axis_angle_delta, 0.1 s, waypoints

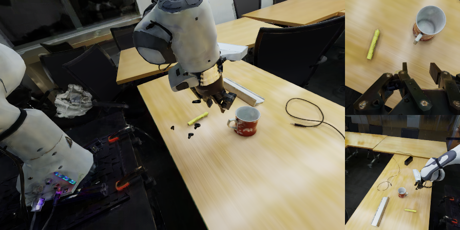R 515 -84 209, 34 17 -92, 40 -92 -2, 45. Camera 272 -415 558, 20 72 -67, 90 -40 -17

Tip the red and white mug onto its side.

position: 2.7 0.9 -2.7; rotation: -0.02 -0.10 -0.99 19.3; gripper: 4.5
